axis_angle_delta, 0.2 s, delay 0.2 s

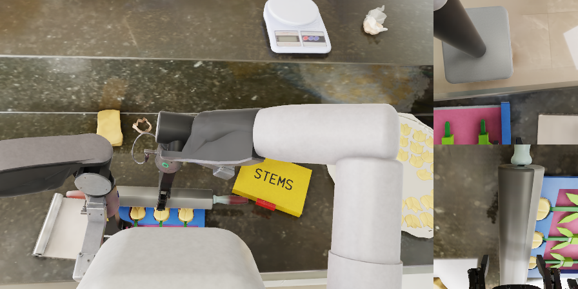R 389 50 66, 1 18 -98, -100 5 -1, 70. L 276 155 47, -14 1 -99, 5 100 1, 26. Camera -7 11 846, 56 -11 -82, -6 -99 9

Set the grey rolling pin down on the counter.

right position: -0.4 0.0 -2.0; rotation: -0.08 0.75 -0.66 0.5; gripper: 1.7
left position: 0.0 0.0 0.0; gripper: 2.6
